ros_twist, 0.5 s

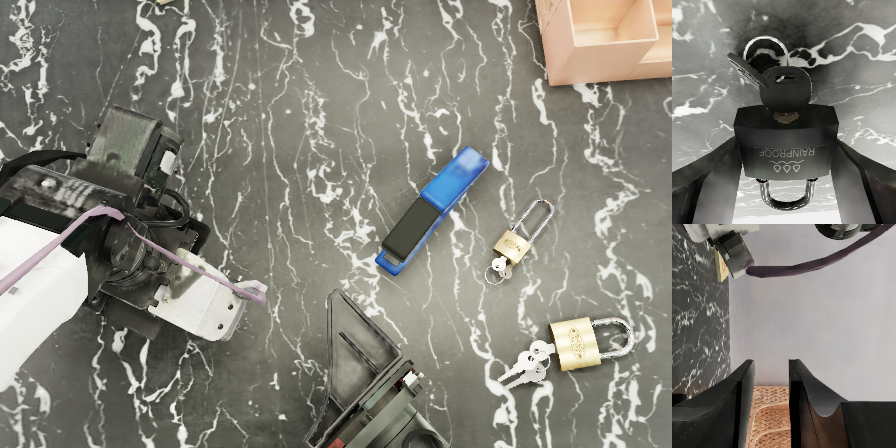R 233 1 143, 78 63 -1, -1 2 100, 23. L 327 207 40, 8 6 -100, -86 51 -4, 55. Camera 160 10 750, 24 -3 -97, -10 -100 1

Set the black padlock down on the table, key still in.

right_twist: {linear: {x: 0.001, y: -0.001, z: 0.004}, angular: {x: 0.01, y: -0.01, z: 0.00}}
right_gripper: {position: 0.022}
left_twist: {linear: {x: -0.055, y: 0.034, z: -0.028}, angular: {x: -0.02, y: 0.00, z: 0.00}}
left_gripper: {position: 0.014}
